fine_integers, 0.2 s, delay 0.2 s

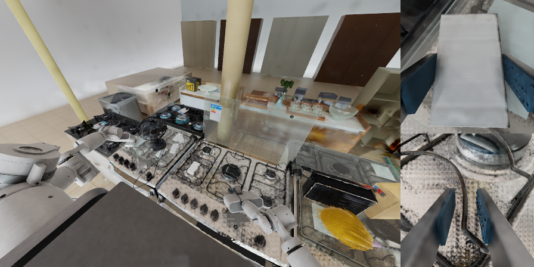R 508 70 35, 60 48 -64, 61 -79 -1, 22. L 508 909 75, 56 31 -77, 48 -88 0, 61. Base. Head 28 38. Camera 49 25 770, 70 38 -60, 48 -88 0
50819,6956,3495,-24740,-8415,-11533,2163,50812,90878,7512,-27130,-6963,-9811,6103,0,0,0,4876,6604

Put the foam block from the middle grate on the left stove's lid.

50764,6619,5072,-24756,-8438,-11585,2840,50885,90837,7250,-27164,-7014,-9776,7695,0,0,1,4861,6595
